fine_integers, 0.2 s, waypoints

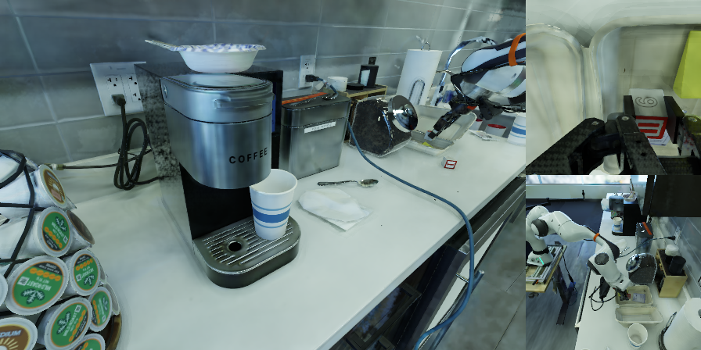R 727 -438 52, 38 5 -92, -6 100 3, 29. Camera 334 633 387, 72 -50 -49, -56 -83 1
72731,-43808,5248,-767,27489,510,2940

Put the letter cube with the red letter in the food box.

74052,-43798,3754,-925,27633,275,3
